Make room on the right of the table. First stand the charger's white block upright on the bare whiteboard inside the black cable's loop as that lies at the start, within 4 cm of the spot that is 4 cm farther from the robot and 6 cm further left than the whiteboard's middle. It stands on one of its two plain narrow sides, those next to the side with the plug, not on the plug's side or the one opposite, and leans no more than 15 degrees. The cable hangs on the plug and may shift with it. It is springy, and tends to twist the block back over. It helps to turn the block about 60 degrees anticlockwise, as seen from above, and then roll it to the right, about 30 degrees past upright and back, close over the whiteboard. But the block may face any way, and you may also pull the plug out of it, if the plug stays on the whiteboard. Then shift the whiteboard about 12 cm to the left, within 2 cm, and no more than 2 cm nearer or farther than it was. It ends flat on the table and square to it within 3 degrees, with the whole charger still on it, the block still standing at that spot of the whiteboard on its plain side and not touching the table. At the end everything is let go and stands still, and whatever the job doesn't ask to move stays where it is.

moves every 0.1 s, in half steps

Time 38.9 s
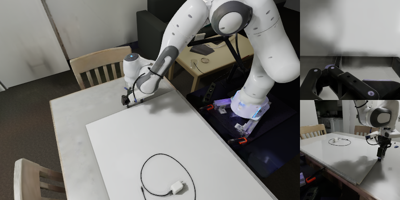C548 R475703418498600502412499453088e564560407

R488446527497498495500
R484424530
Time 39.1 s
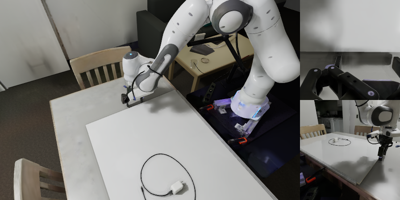C548 R474700420499600501411499454088e564559407

R485410526
R491430516497494497500
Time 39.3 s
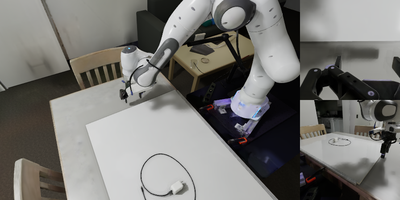C548 R473694422498600501410499455088e566557408

R497456507497494497500
R502482502497494497500
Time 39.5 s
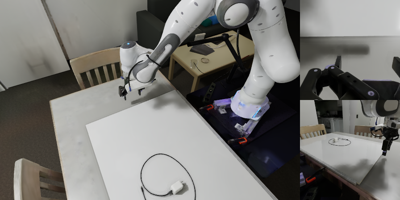C548 R472690423498600501410499456088e568555408

R504498501499492494500
R506502501499492494500
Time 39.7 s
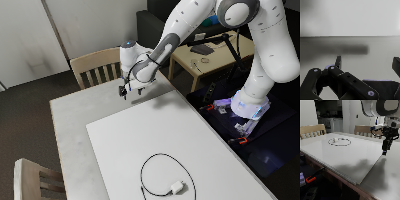C548 R472690423498600501410499455088e568555408

R504502501499492494500
R500500502497494497500
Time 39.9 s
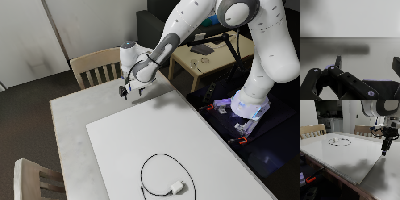C548 R473690423500600501411500454088e568555408

hold
R494498501
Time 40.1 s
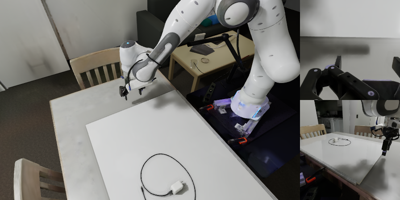C548 R473690423500600500412500453088e568555409

R494500501
R496502499
